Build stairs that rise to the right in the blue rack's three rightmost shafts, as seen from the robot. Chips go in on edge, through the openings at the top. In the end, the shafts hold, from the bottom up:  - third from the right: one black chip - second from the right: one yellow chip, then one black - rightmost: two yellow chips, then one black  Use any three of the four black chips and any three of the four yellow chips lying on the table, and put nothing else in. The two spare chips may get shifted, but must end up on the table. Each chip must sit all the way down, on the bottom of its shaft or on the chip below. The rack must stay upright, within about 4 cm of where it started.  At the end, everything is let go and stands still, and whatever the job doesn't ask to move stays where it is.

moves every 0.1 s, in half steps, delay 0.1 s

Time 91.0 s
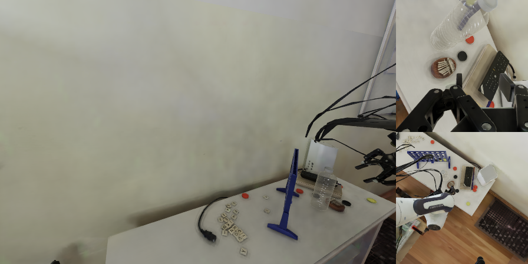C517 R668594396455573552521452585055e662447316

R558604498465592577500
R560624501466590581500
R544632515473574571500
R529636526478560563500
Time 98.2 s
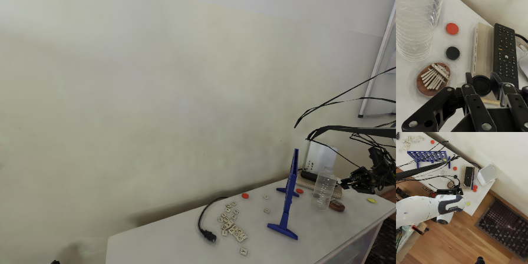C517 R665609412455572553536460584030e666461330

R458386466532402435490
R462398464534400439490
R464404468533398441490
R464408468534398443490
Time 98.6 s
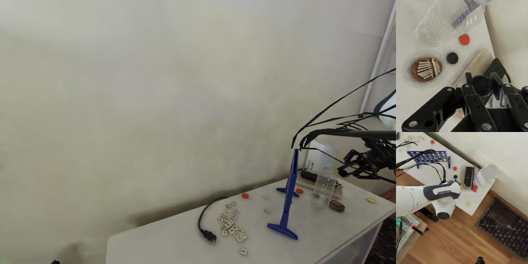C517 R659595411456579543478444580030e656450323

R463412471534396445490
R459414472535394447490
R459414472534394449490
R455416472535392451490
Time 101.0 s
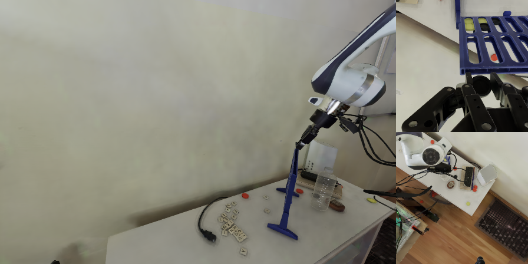C517 R610570417464591522446499416030e636440312

R504496500
R504496500
R504496498
R504496498
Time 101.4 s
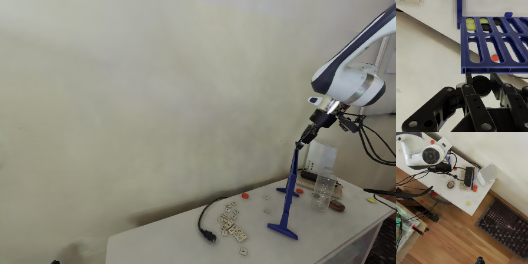C517 R610570418465591522448500415030e636440312

R504498498
R503498497
hold
R498498496
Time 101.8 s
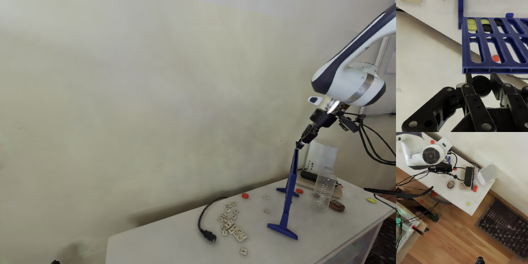C517 R611570418465591522448500415030e636440312

R498498496
hold
hold
hold
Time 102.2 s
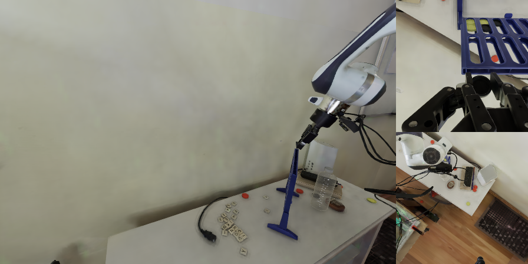C517 R610570417465591521448500414030e636440312

R500502500
R500508500
R498512501
R498514501
R499518503
R499518503
R500520504
R500520504
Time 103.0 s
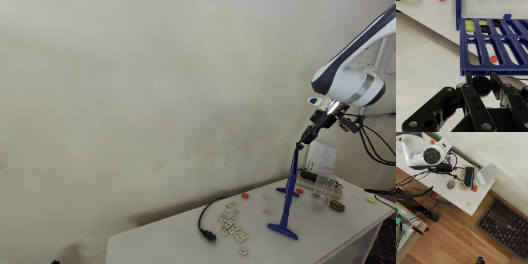C517 R610571417465591520449499414030e636440312

R501518506
R499516507
R500514509
R500512509
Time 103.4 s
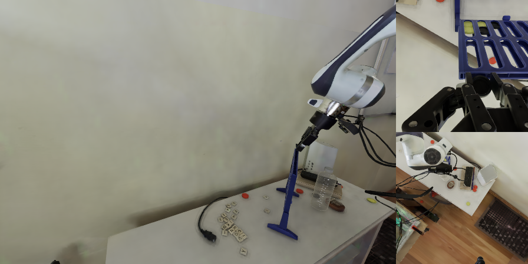C517 R610572416464592519449498414030e636440313

R500510511
R500510511
R500510511
R500508509
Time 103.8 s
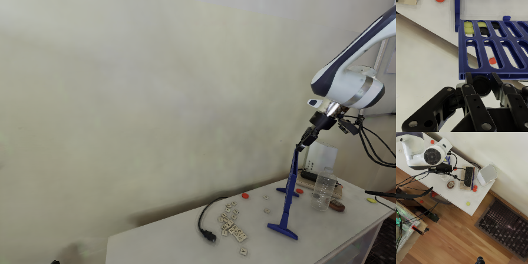C517 R610573417465592520449499414030e636440313

R499506507
R500504504
hold
hold
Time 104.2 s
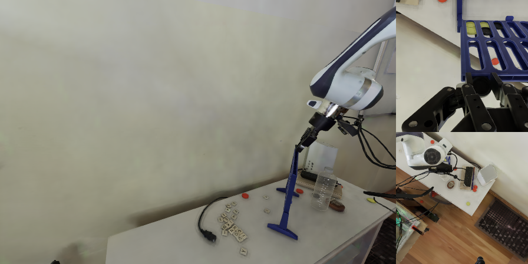C517 R610574417465592520449500414030e637441314

hold
hold
hold
hold
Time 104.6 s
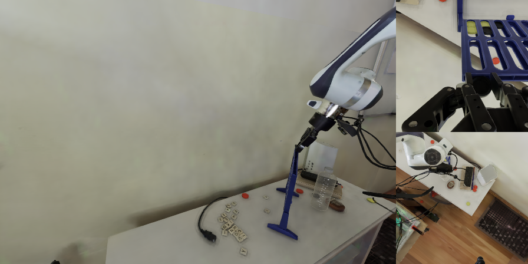C517 R610573418465591521448500414030e637441314

R499498498498502501514
R499498498498502501514
R499498498498502501514
R499498498498502501507
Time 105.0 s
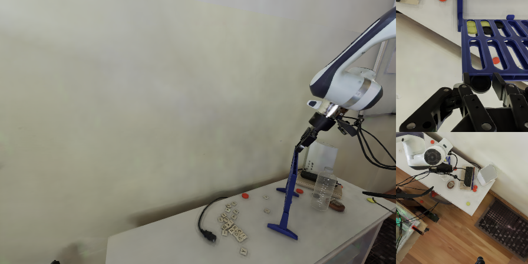C517 R610573418465591521448500415045e637441314

hold
hold
R507484492
R515466489
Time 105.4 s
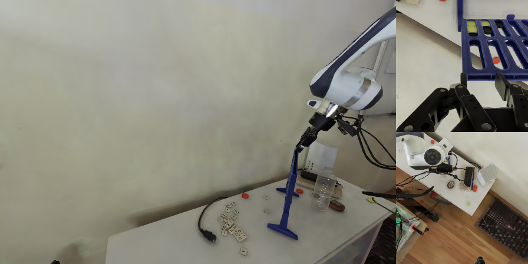C517 R610573418465591521448500415045e637441314

R535446475
R555428462
R559432456
R554446449
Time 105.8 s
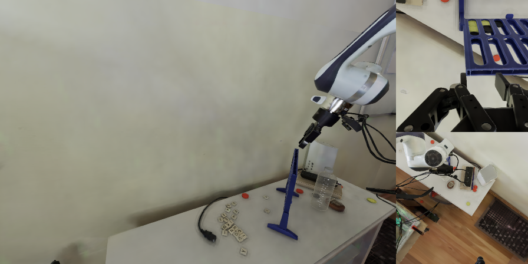C517 R615566418464591522446499416045e637439310

R536470453
R519486460498494496500
R509496467498494496500
R507500473498494496500
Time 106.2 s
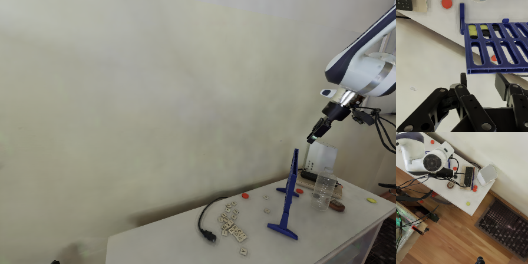C517 R619562415464591522446499416045e637436305

R508500474498494496500
R509500476498494496500
R508498479
R507496486
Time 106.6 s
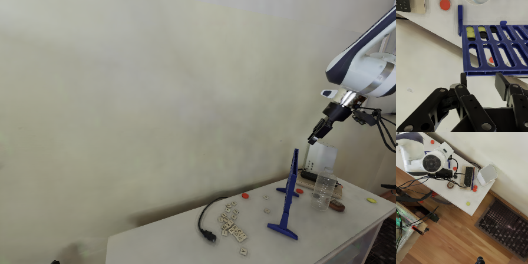C517 R619562413464591521447499415045e637436304

R505498491
R503498497
hold
hold
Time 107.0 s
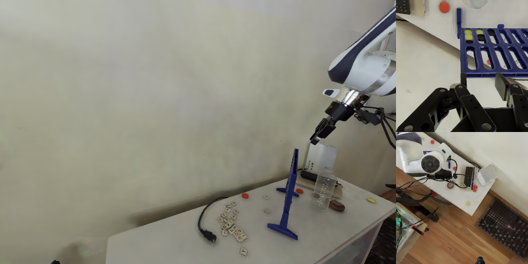C517 R620562411465591520448499414045e636436302

hold
hold
R499502503
R499502503
R499502503
R499502503
R499502503
R499502503
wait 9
R500500504
R500500504
R500500504
hold
hold
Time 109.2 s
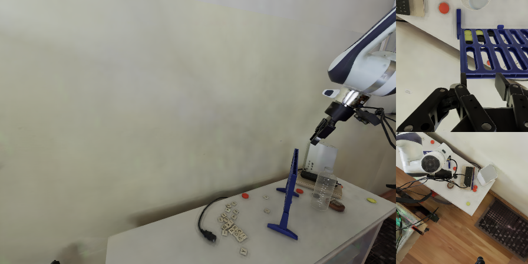C517 R620562412465592520448499414045e636436302

hold
hold
hold
hold
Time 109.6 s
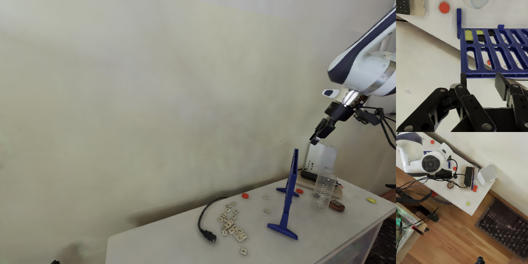C517 R620562412465592520448499414045e636436303

hold
hold
hold
hold
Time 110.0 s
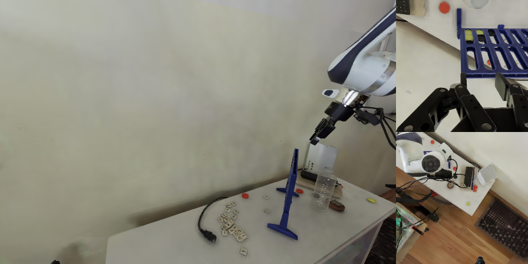C517 R620562412465592520448499414045e636436303

done
